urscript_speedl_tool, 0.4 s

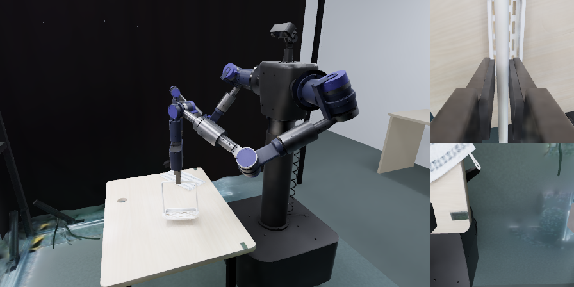R -244 570 1643, 1 100 0, -32 0 95, 90. L -161 542 1011, 0 100 0, -7 0 100, 9. Camera 763, 0 34 94, 100 0 0

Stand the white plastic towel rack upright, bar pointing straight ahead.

speedl(in_tool([0.000, 0.000, 0.000, 0.00, 0.00, 0.00]), a=5) # right
rq_move(1) # right
speedl(in_tool([-0.022, -0.088, 0.031, 0.00, 0.00, -0.61]), a=5) # left
rq_move(255) # left
